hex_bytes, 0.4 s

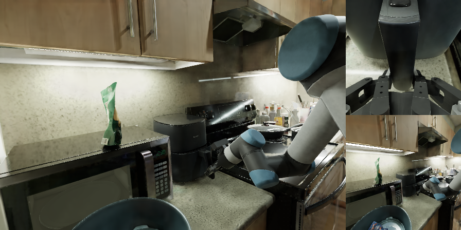R 160 389 747, -44 71 54, 78 1 63, 30. Camera 450, -1 14 99, 100 5 0

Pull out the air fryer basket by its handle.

739806734800800800FF0
